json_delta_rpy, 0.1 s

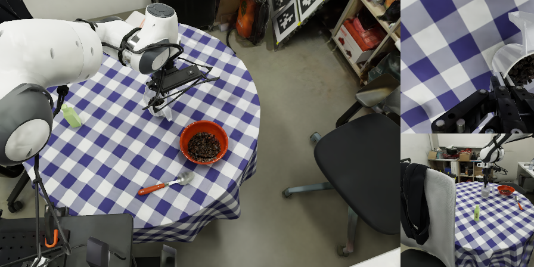R 606 -408 98, -3 8 -100, -47 88 9, 3. Camera 15 -503 931, 46 -2 -89, -5 -100 0

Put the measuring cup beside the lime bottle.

{"arm": {"position": {"x": -0.1, "y": 0.1, "z": -0.6}, "grip": 0.00}}
